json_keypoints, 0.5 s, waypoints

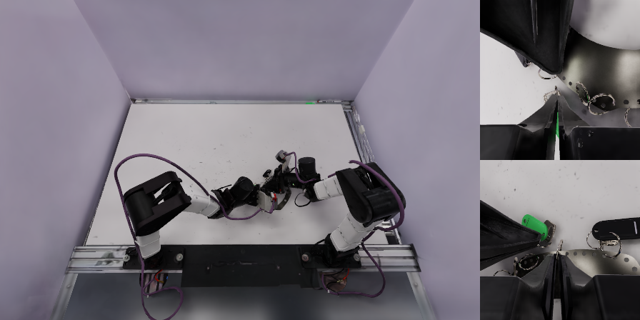R 272 -101 23, 33 84 -42, 70 -52 -48, 2. L 256 -60 24, 46 -69 -56, -79 -3 -61, 3. Camera -110 11 854, 52 -1 -86, -1 -100 0
{"right": {"points": [231.6, -201.8, 74.0, 263.8, -94.9, 28.7, 279.5, -106.5, 17.9]}, "left": {"points": [200.7, 23.2, 91.4, 246.3, -60.0, 16.8, 264.8, -59.4, 31.2]}}

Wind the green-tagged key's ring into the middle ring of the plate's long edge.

{"right": {"points": [227.9, -200.9, 73.4, 262.7, -95.3, 27.1, 276.6, -106.0, 17.5]}, "left": {"points": [203.0, 17.5, 90.4, 251.1, -65.8, 17.9, 266.7, -65.2, 30.3]}}
